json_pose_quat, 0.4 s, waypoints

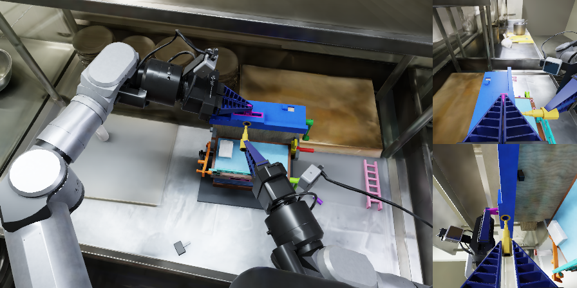R 434 49 282, 87 50 0, 1 0 -100, 18. L 511 61 324, 6 -98 -21, -100 -6 -1, 4. Camera 95 54 851, 50 10 -86, 19 -98 0
{"right": {"position": [0.434, 0.049, 0.282], "rotation": [0.612, -0.612, 0.352, -0.357], "gripper": 0.018}, "left": {"position": [0.511, 0.061, 0.324], "rotation": [0.426, 0.564, -0.537, 0.460], "gripper": 0.004}}

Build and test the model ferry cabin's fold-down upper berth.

{"right": {"position": [0.434, 0.049, 0.283], "rotation": [0.612, -0.611, 0.352, -0.358], "gripper": 0.000}, "left": {"position": [0.511, 0.060, 0.319], "rotation": [0.426, 0.564, -0.537, 0.461], "gripper": 0.000}}
